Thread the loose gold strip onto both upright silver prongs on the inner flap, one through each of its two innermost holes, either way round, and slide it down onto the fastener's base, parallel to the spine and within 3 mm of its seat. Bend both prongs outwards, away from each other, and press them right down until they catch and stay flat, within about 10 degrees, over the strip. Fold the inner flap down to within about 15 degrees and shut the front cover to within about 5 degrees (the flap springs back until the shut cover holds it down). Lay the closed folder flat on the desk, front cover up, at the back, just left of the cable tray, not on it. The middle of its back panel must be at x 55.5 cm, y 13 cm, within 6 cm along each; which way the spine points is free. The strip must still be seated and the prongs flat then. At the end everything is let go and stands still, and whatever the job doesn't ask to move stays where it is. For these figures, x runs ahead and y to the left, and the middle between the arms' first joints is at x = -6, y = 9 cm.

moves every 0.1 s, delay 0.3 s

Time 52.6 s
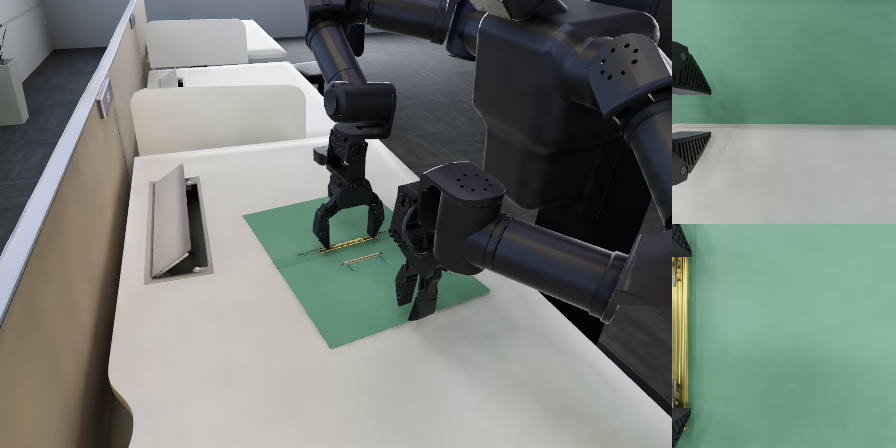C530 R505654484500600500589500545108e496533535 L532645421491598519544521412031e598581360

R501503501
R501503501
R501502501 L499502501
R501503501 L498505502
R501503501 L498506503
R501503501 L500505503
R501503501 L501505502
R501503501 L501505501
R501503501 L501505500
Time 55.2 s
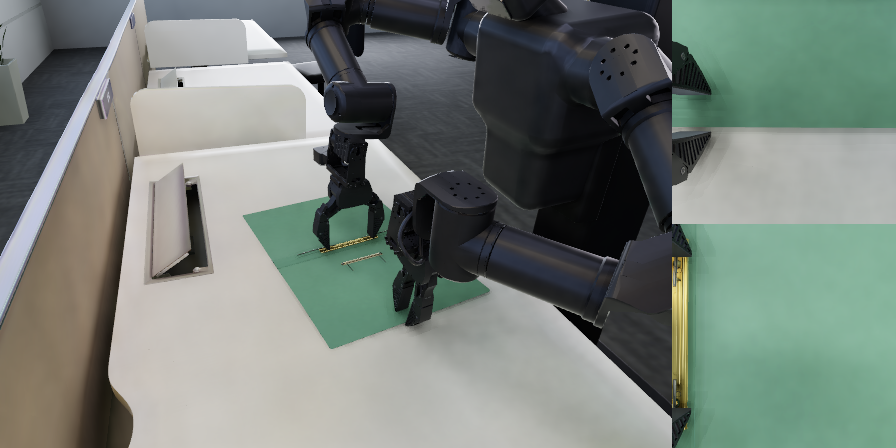C530 R505654484500600500589500545108e496533535 L531649422491598519544521413031e597583361

R501503501 L498499504
R501502501 L498499504
R501502501 L498499504
R501503501 L498499504
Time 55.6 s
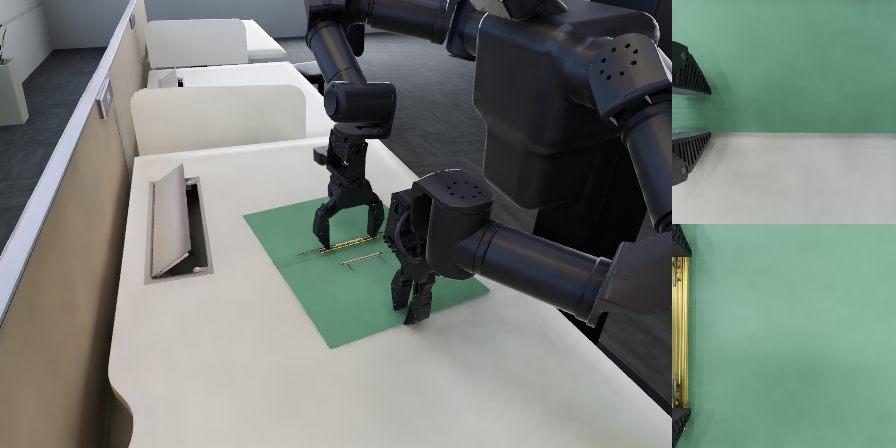C530 R505654484500600500589500545108e496533535 L531649423492598518544520412031e596584362

R501503501 L499499504
R501503501 L499499504
R501502501 L499499504
R501502501 L499499504
R501503500 L498494504502501502500
R501503500 L498488505503501502500
R501503501 L498482505507500504500
R501503501 L498480505511500506500
R501503500 L499480505514500507500
R501502500 L499480505515500508500
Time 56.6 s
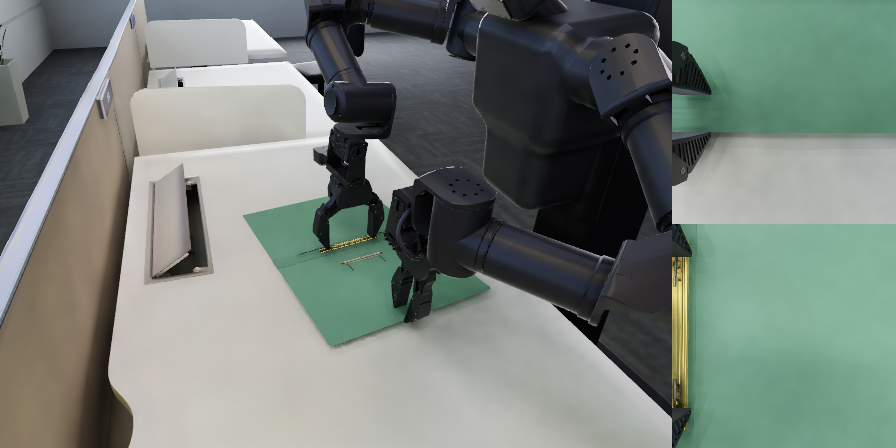C530 R505654484500600500589500545108e496533535 L531646423489597521543524413031e599582360

R501502500 L499480506516501508500
R501503500 L500481506516501508500
R501503500 L500483504516500507500
R501503500 L500485500514499506500
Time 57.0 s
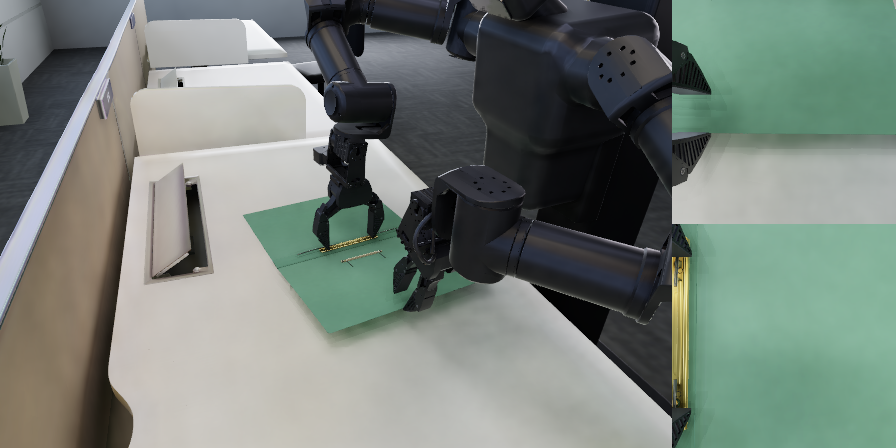C530 R505654484500600500589500545108e496533535 L530638425479589540539545420031e606575356

R501502500 L499486501513500506500
R501502500 L498488503512500506500
R501503500 L497487506510500505500
R501503500 L497486507507500503500
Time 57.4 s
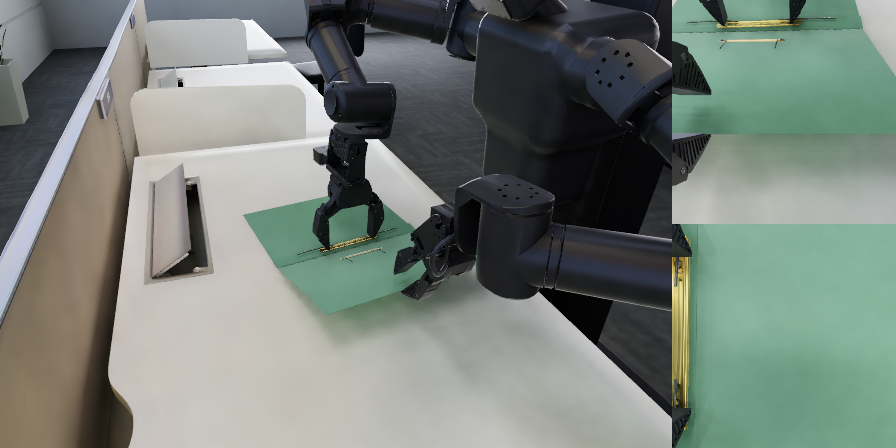C530 R505654484500600500589500545108e496533535 L529631427471575559533566432031e613569353

R501502500 L496484508504500502500
R501502500 L496483508
R501503500 L497488505
R501503500 L498495503
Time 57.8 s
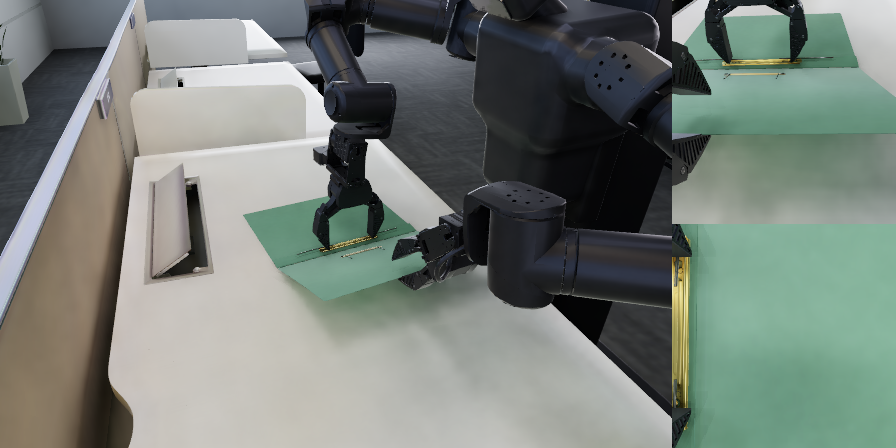C530 R505654484500600500589500545108e496533535 L528625430467567567529574440031e614567353

R501502500
R501502500
R501503500
R501503500
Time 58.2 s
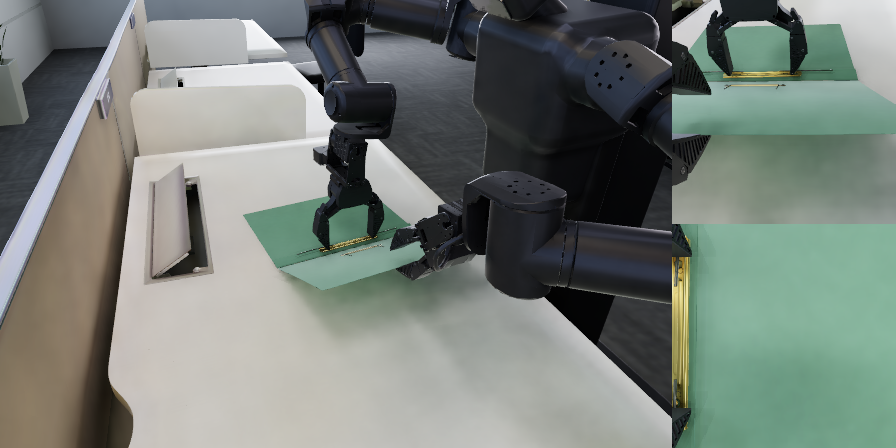C530 R505654484500600500589500545108e496533535 L527622431467566567529575440031e614566353

R501502500
R501502500
R502483501498503497488 L498489503
R503463502497506495488 L496479507
R500459502495511493486 L494475511501500501505
R500467501493513491491 L494477513501500501505
R501475504493514489494 L494478513501500501508
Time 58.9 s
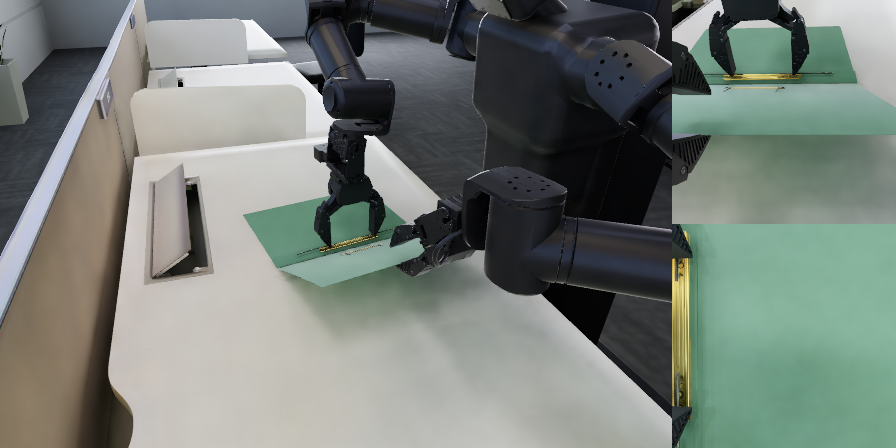C530 R506648485504600499591497541101e497531540 L526618432467567567529575440031e613566353

R501477504493514490500 L493477514501500501505
R501478504493515490495 L493478515501500501507
R502478503493515489500 L493479516501501501505
R501478503493515489495 L492480516501501501506
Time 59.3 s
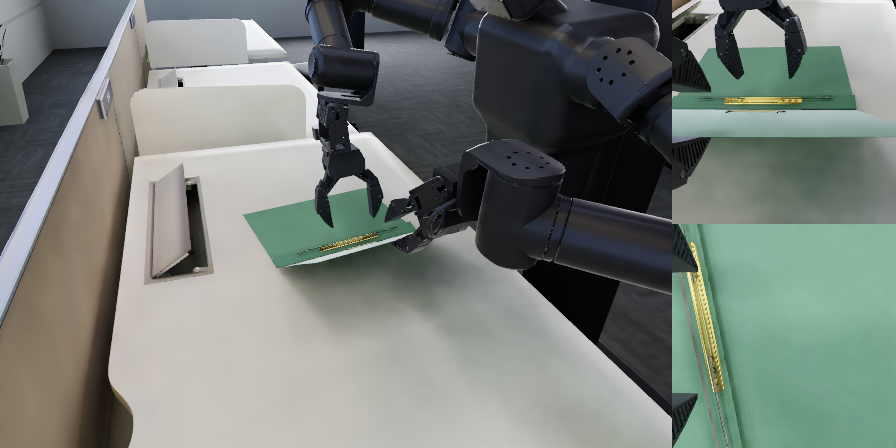C530 R507637487517598488596486523091e500526554 L524610437466566567529575441037e610568353

R500477503493515490500 L491480517
R501477504493515490495 L492481518501500500506
R501478504493514489500 L493481519501500501505
R501478504494514489495 L492483519501500501506
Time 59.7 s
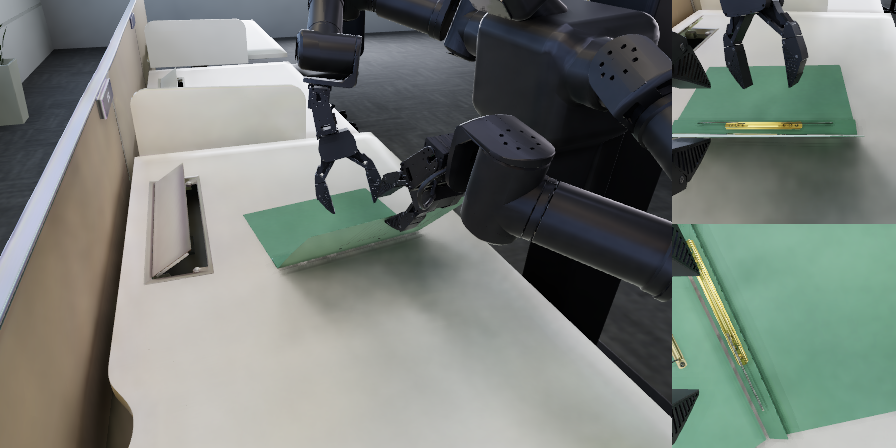C530 R509629488529592474596472505086e504527567 L520601444466565568528576442043e604571354

R501478504494515489500 L492484520
R501478504493515490495 L492485520501501500500
R500478505493515490500 L493486519502501501500
R500482504495512491495 L493489516
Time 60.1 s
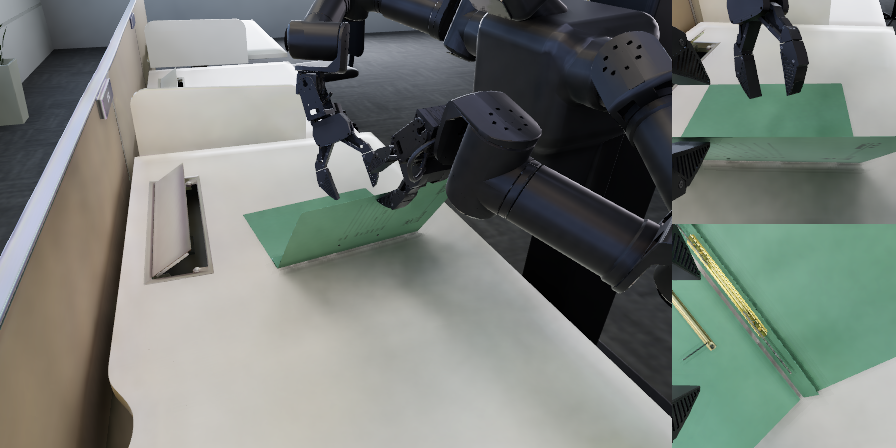C530 R510620490536584459589456489081e510529578 L517594451465564569528577443049e597575357

R500485504496510493500 L494492513
R502486503496509493500 L495493512
R501490503497506495500 L497496509
R500491502497506495500 L497496509
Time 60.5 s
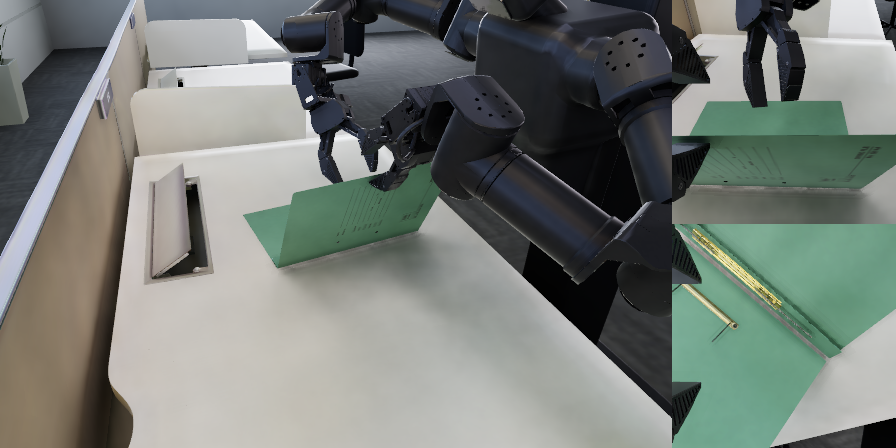C530 R511613491538575447580444477077e516532586 L514589458465562570527578444050e590577360

R501488502496508494500 L496495511
R501487504496509494500 L495494513501500500500
R500490503497506496500 L496496509
R500490502497506495494 L496498509
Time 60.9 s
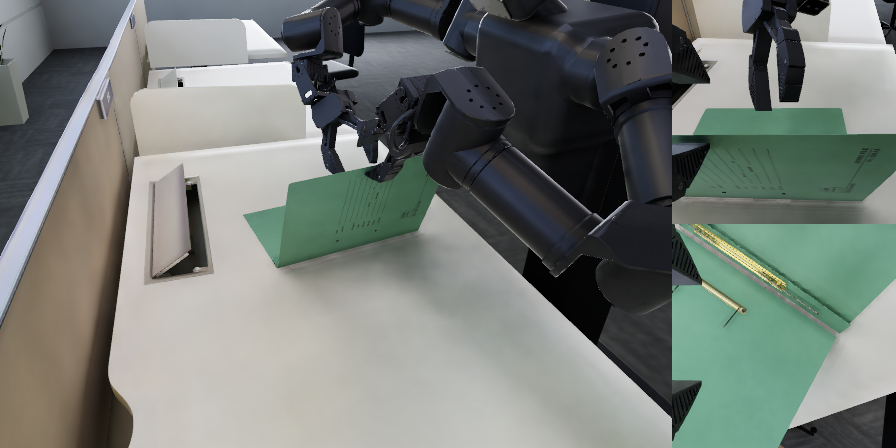C530 R511609492538569439572436473076e520534590 L512587462465562570527578444050e585578362

R502488502497508494494 L494497510
R501488504496509493495 L494496513
R501490503497506495500 L496497509501500500500
R501490502497506495500 L496498509
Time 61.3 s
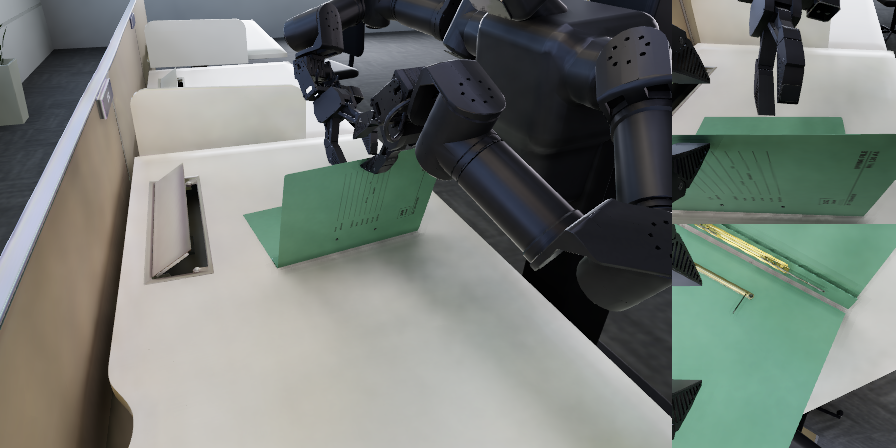C530 R512605493537564432564430468072e524536595 L510585466465561571527579445050e581580364

R501488502496508494500 L494498511
R501487504496509493500 L494497513
R501490503497506496500 L496498509
R500490502497506496494 L495499509501500500500
